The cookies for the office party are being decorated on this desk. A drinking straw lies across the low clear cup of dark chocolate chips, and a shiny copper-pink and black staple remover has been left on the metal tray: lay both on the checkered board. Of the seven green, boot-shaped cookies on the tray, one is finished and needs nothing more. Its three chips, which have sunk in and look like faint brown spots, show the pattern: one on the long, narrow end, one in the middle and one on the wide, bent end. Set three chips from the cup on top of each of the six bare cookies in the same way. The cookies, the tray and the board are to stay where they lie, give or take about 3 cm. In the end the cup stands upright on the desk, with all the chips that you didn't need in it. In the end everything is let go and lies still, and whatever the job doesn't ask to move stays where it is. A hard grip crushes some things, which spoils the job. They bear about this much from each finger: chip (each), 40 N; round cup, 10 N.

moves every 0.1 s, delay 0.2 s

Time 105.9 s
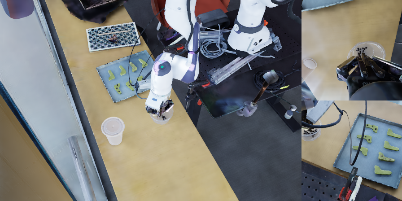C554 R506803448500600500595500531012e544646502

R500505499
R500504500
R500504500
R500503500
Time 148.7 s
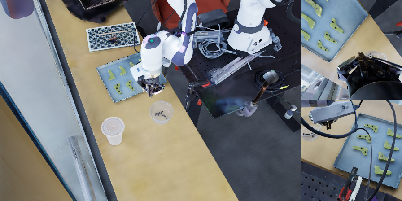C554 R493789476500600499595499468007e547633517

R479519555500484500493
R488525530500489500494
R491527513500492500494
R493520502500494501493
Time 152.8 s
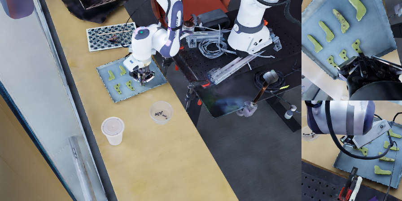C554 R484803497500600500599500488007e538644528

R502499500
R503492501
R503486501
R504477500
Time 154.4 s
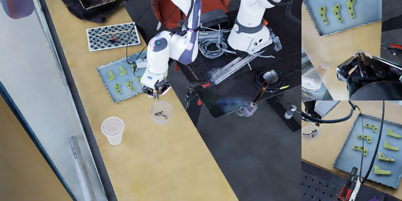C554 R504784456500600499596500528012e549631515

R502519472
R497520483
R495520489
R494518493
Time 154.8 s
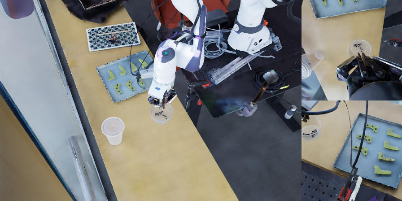C554 R508786447500600500594500533012e550632509

R494515493
R494512493
R494510492
R495508492
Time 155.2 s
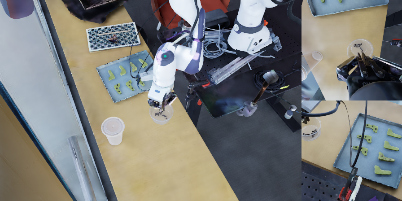C554 R508788447501600500594499533012e549634508

R495508492
R495508492
R496508493
R497506496
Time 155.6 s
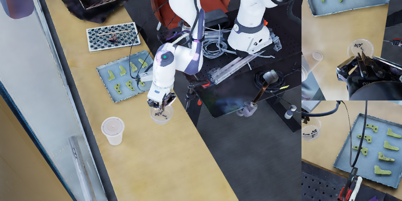C554 R507789447500600500595500532012e548635508

R498504498
hold
hold
R501498502
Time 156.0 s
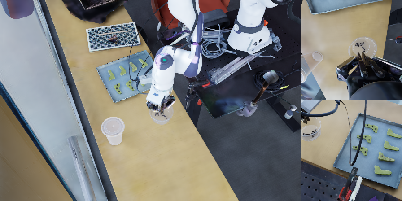C554 R506791445500600500595500531012e547637507

R501497502
R502498502
R502498501
R501497501
R501497501
R501498501
R501498501
R502505507
R502512513
R502520513
R502525508
R501529501
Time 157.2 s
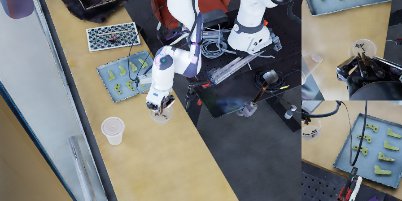C554 R506792448500600502595499531012e547638506

R500531496497500500500
R497527493497500500500
R494522492496500500500
R493516491496500501500
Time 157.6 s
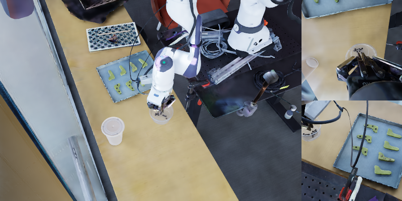C554 R508798451501600503595498531012e545641506

R494512492496500501500
R495510493497500501500
R496509493497500501500
R497510493497500501500
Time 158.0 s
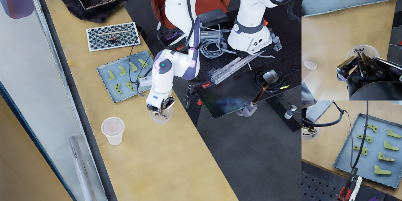C554 R507800451501600503595498531012e544643505

R497511493497500501500
R498512494
R498511495
R498509495
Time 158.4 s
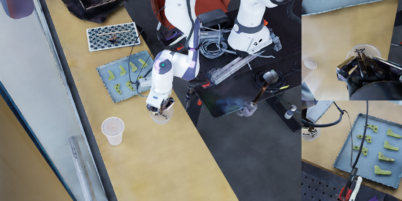C554 R506801450501600502595499531012e544644505

R498508495
R498506495
R498506495
R498507496
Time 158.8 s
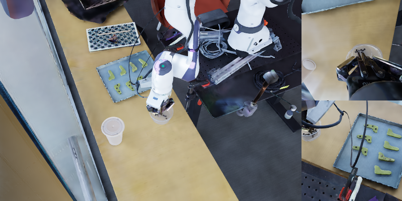C554 R506802450501600502595499531012e544645504

R498508496
R498509497
R498509497
R498508497
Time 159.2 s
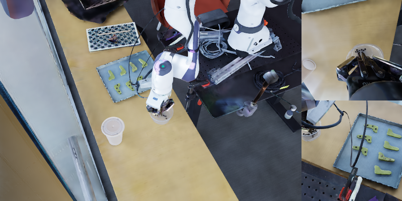C554 R506803450500600501595499531012e544646504

R499507497
R500507497
R500507498
R499507498499500500488
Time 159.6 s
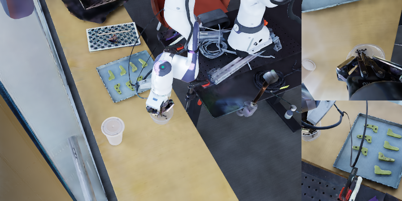C554 R506804449500600501595500531012e543646503

R499506498499500500488
R499506498499500500491
R499505498
R500505499
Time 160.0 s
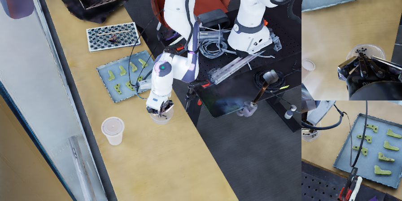C554 R506804449500600501595500531004e543647503

R500505499
R500505499
R500505499
R500505499
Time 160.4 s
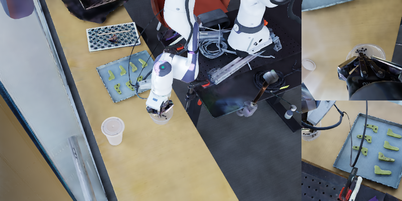C554 R506804449500600500595500531004e543646504

R501505499
R501504500
R501504500
R501504500
R501503500
R501503500
R501503500
R501503500
R501503500
R501503500
R501503500
R501503500
R501503500
R501503500
R501503500
R501503500
R501503500
R501503500
R503496500
R504489500
R505477500
R505464500
R498443508
R491425518
R473434542
R459449562503499498497
R451470574503499497497
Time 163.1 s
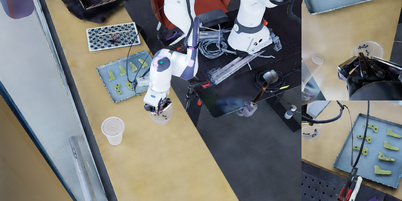C554 R500792448498600498595503530004e544641509

R449485576502498496497
R447492571501498496497
R444494563500498496497
R442496558500498496497
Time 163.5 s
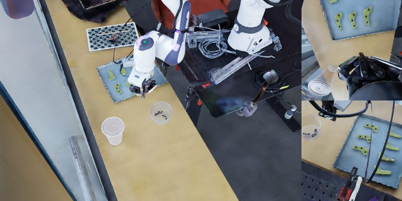C554 R481787471497600500596503529004e543637522

R440498555500498496497
R439500554499498496497
R438501553499498496497
R445509546498498496497
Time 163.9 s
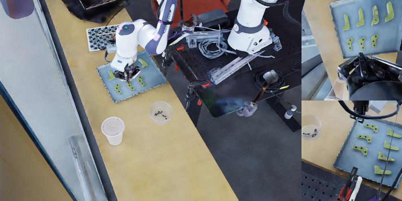C554 R462787491497600502596503529004e538642532

R452516538498498496497
R468521522497498496497
R481523510497498495497
R491517500497498496497
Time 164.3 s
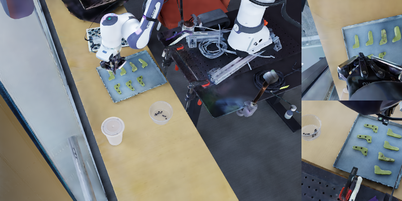C554 R446791507497600502596503530004e534652538

R496510496498498496497
R499501496498498496497
R500494496499498497497
R502491496499498497497
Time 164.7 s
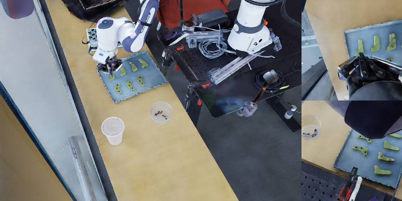C554 R443799508498600501595502530004e532659539

R503490497499499496497
R504491497499499496497
R504493498499499496497
R503495498499499497497
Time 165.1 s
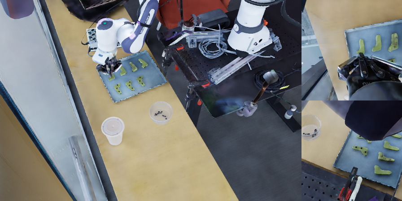C554 R443799507498600501595502530004e531660539

R504497498499499497497
R504497497499499498497
R503497497499499498497
R503496497
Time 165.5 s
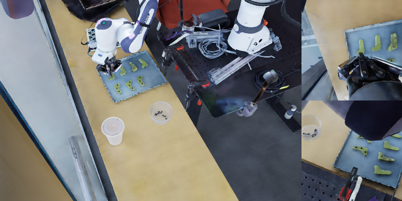C554 R443799507499600501595501530004e531660538

R502496498
R502497498
R502498498
R502499499
R502500499
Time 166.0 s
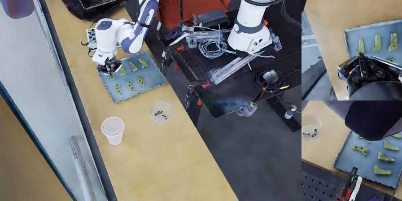C554 R443799507499600501595501530004e531661538

R501500499
hold
R501499499
R501498499
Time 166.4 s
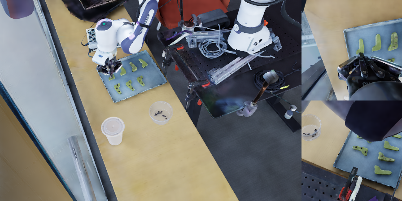C554 R444800507499600501595501530004e531661538

R501499499
R501500499
R501502499
R502503499
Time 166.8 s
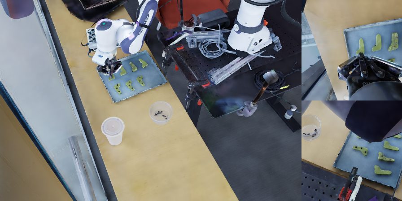C554 R443800507499600500595500531004e531661538

R501503500
R501502500
hold
hold
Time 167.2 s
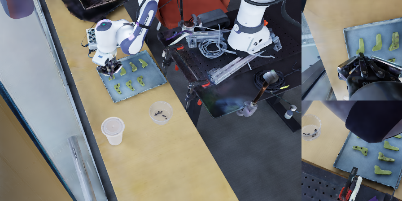C554 R444801507500600500595500531004e531662538

hold
hold
hold
hold
R501501500
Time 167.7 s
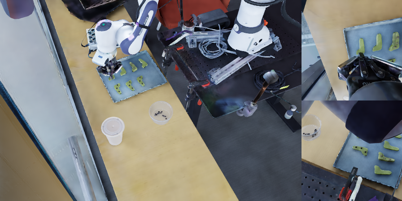C554 R444801507500600500595500531003e531662538

R500503500
R500504500
R500505501
R500504501
R499503501
R499502501
R498501501
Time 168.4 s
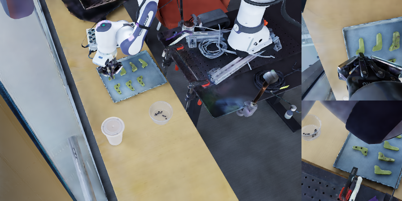C554 R444802507501600500595499531003e531663538

R499501501
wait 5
R499500500499500500517
R499501500499500500517
R499500500499500500515
R500500500500500500505
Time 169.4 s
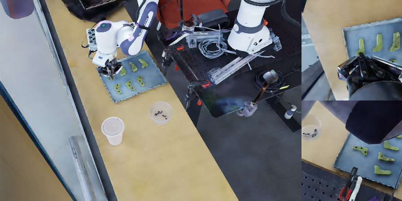C554 R444802507501600500595499531015e531663538

R501493500
R502486500
R504476499
R506467498
R521456486500504499491
